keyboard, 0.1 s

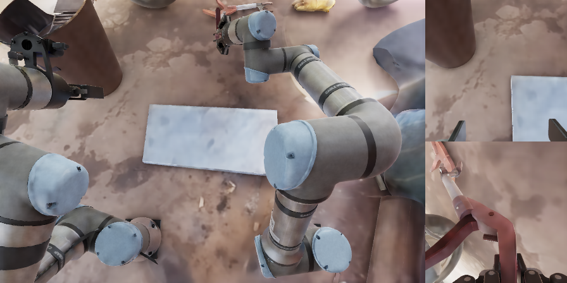R 9 695 686, -42 71 56, -7 59 -80, 20. L -339 501 312, 0 88 48, 100 1 -1, 88. Camera 920, -1 94 34, 100 1 0

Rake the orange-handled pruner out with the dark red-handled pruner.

R> d15 f1 w12 i1 q1 x20
